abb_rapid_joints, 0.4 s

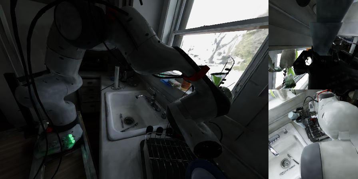R joints -48 28 -3 -107 84 101 -146, 585 -332 218, 79 57 -24, -61 77 -19, 64. Camera 46 -508 528, 58 69 -43, 80 -59 12
MoveAbsJ [-48.4,27.9,-2.6,-107.1,83.7,101.2,-145.5], vmax, fine, tool0;
g_MoveTo 64.4;

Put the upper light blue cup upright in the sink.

MoveAbsJ [-46.0,15.0,-1.6,-117.8,88.6,107.9,-143.5], vmax, fine, tool0;
g_MoveTo 24.1;
